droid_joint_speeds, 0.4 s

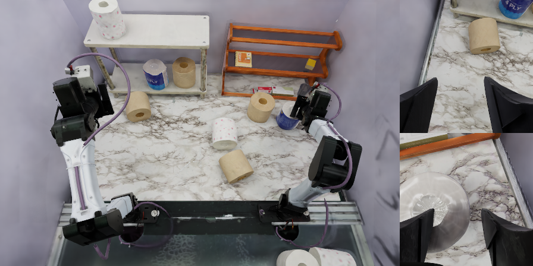R joints -18 93 55 3 1 1, 423 -439 108, 77 -26 -58, -32 -95 0, 65. L joints 15 65 83 -49 4 1, 304 379 334, 84 16 -51, 19 -98 0, 65. Camera -159 39 958, 49 -1 -87, -1 -100 0

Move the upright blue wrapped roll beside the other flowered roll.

[-0.01, 0.05, -0.02, 0.01, -0.01, 0.00, 0.29, 0.00, 0.00, 0.00, 0.00, 0.00, 0.00, 0.29]
